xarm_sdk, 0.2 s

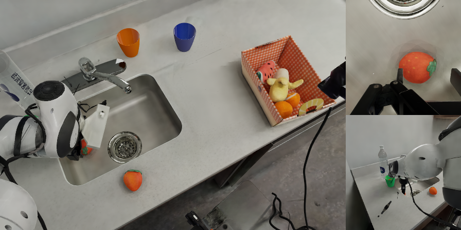R 629 42 -101, 0 8 -100, -71 71 5, 70. Camera 197 -2 769, 34 -28 -90, -63 -78 0
arm.set_servo_cartesian([629.4, 42.0, -100.9, 177.0, 3.1, -135.1])
arm.set_gripper_position(670)

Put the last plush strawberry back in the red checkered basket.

arm.set_servo_cartesian([636.3, 34.9, -121.1, 178.0, 2.6, -134.1])
arm.set_gripper_position(674)
